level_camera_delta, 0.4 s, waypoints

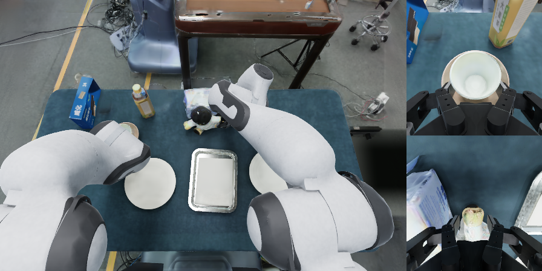R 72 828 434, -33 94 0, -3 -1 -100, 48. L -334 840 352, -1 79 62, 100 0 1, 68. Camera 905, 0 92 40, 100 0 0

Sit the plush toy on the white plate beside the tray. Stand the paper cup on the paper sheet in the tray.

R496508501501500501456 L499505506500500500501
